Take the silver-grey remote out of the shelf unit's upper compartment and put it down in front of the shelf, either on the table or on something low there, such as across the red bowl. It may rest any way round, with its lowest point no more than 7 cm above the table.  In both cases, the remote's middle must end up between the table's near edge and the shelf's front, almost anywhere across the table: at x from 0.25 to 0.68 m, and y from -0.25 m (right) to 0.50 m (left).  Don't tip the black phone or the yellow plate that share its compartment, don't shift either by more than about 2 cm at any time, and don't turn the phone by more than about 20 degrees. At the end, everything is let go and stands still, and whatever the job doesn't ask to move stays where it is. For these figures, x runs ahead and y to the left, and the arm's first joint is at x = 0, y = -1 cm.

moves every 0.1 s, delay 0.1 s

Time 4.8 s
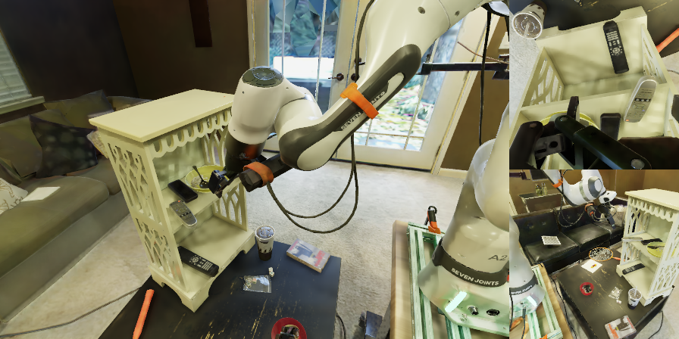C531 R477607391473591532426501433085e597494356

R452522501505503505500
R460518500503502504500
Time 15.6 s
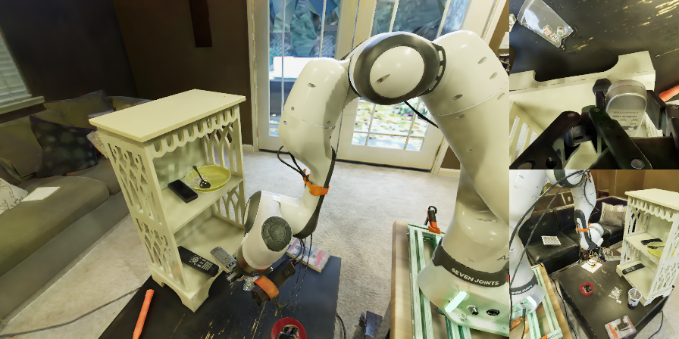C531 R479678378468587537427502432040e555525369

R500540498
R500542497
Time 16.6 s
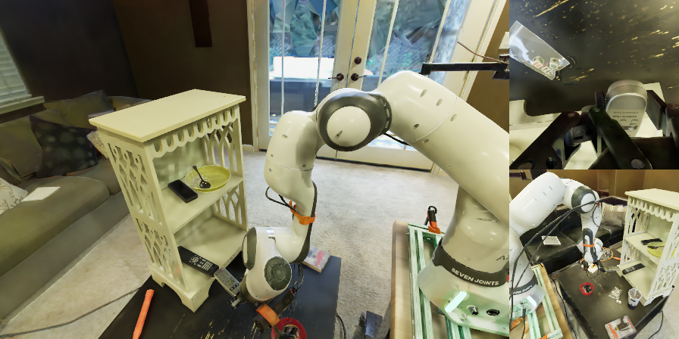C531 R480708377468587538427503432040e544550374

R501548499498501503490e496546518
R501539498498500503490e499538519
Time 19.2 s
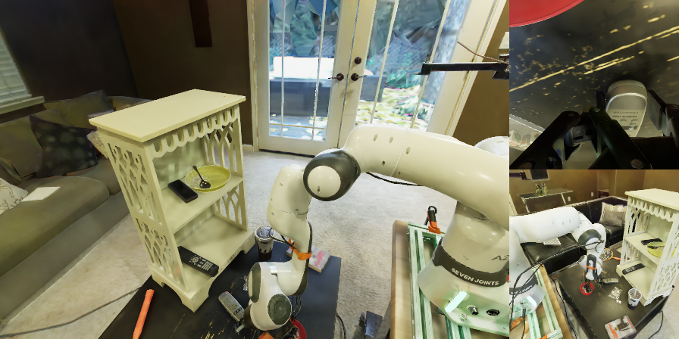C531 R479743378466586538427501432040e544585382

R504501498
R504501498
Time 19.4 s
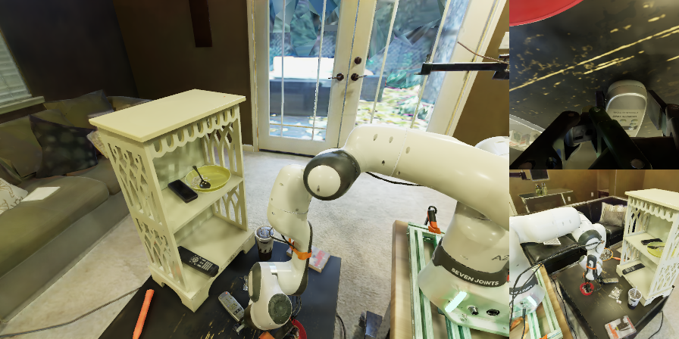C531 R479743378465586538427501431040e544585382

R504500498498501499535
R504500498498501499535
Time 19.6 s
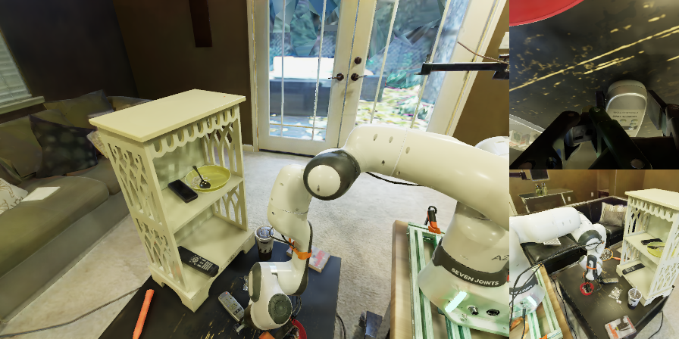C531 R479743378465586538427501431040e544586382

R504499498498501499535
R502498499499501500528
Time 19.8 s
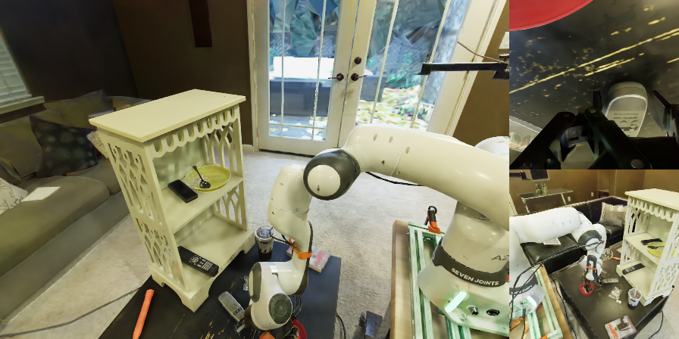C531 R480744377466586537427500432054e544586382

R501492499500501500520
R500486498500501500512
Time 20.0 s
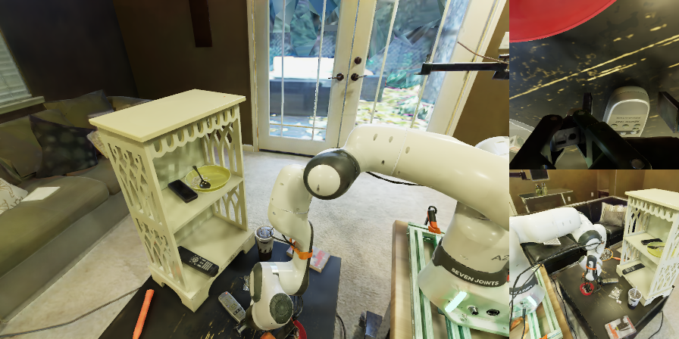C531 R481744377466587537427500432071e544586383

R502468495
R504451494
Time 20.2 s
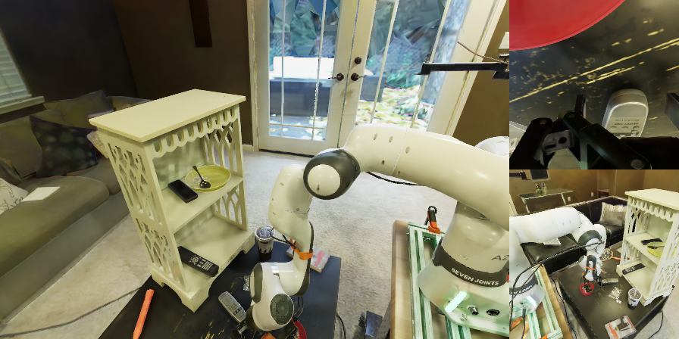C531 R481744375466587536427500432075e544584383

R506434494e502436511
R509424496e505426512
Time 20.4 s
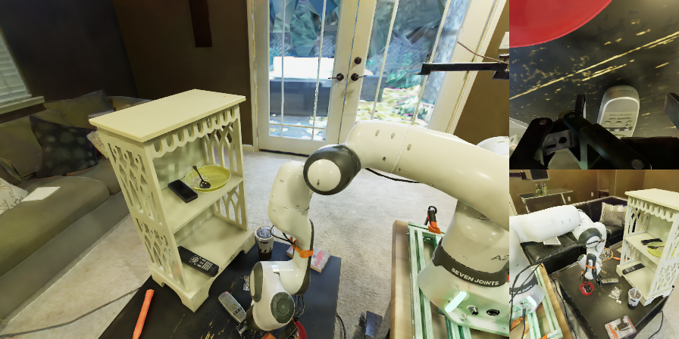C531 R481738373466587534427498432075e544579384

R510438500503501500500
R511456505503500499500
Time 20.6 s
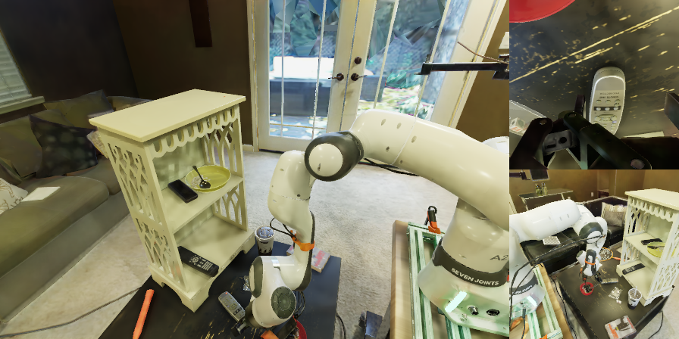C531 R481731372465587534427497432075e545574385

R510474508504501499500
R507485508504501499500
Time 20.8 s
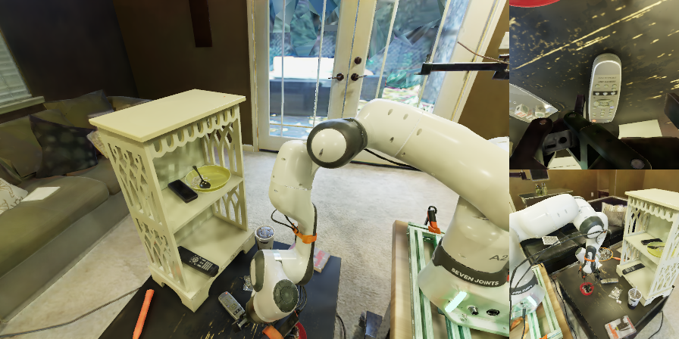C531 R483725372465588533428497431075e545567387

R504490506504502499500
R501491506503502500500
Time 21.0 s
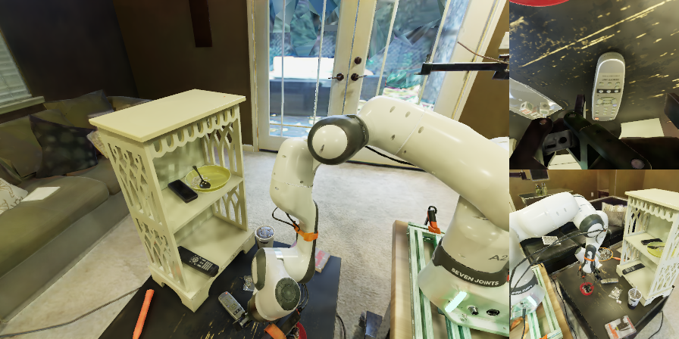C531 R484725372465587534428498431075e546566387

R499491505503502500500
R498492504
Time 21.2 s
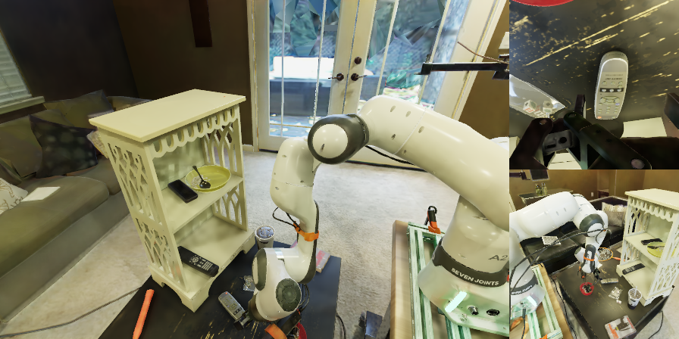C531 R484724373466587536427499432075e546565387

R499495502
R499498500
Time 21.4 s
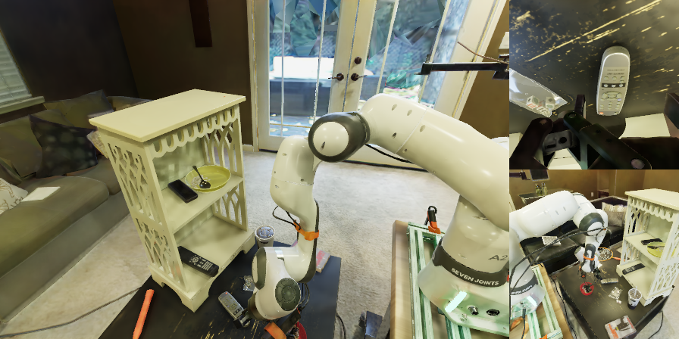C531 R484723373466587537426499432075e546565387

hold
R499502499
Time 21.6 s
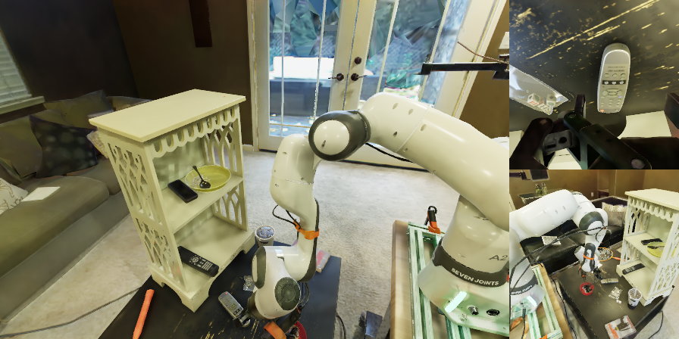C531 R484722373466586537426500433075e546564386

R500502499
R500502500
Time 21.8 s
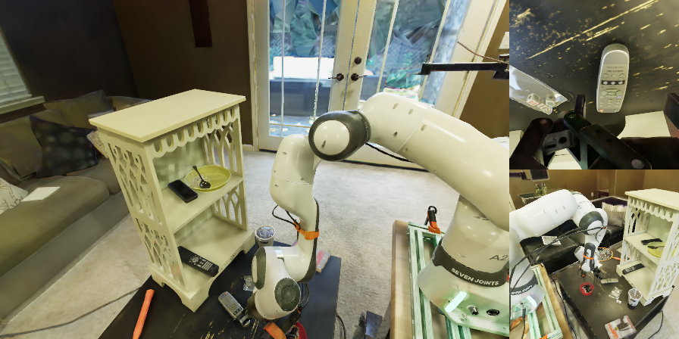C531 R484722373466586537426500433075e546564386

R500503501
R500502502
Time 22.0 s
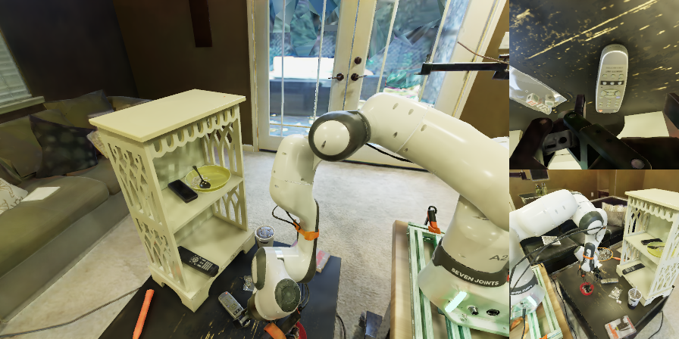C531 R484722373466586537426500432075e545564386

R500502501
R499502500
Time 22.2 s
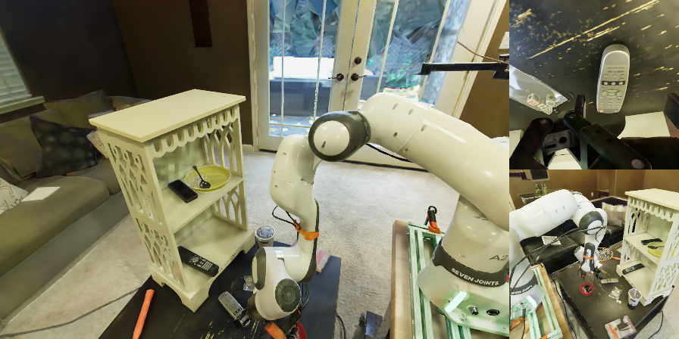C531 R484722373466586537426500432075e545564386

R499501500
R498501499
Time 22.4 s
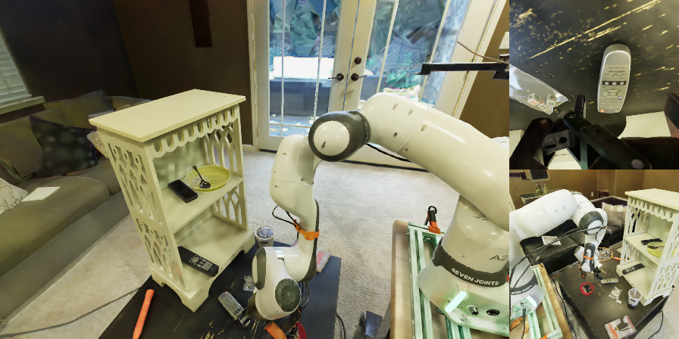C531 R484722373466586538426500432075e545564386

R498501499
R498501499
R499501500
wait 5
R500502499
R500502499
R500502499
R500502499
R500502499
hold
hold
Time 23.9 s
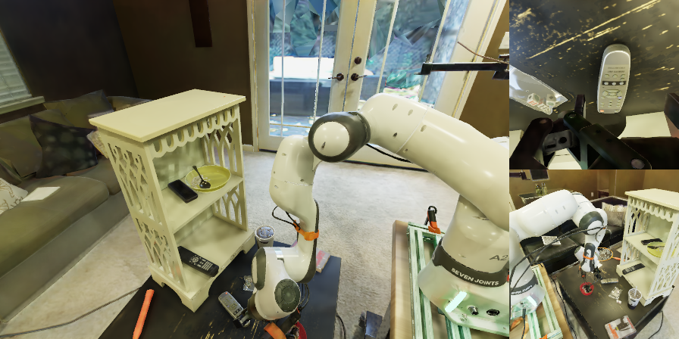C531 R484722373466586538426500432075e545564386

done
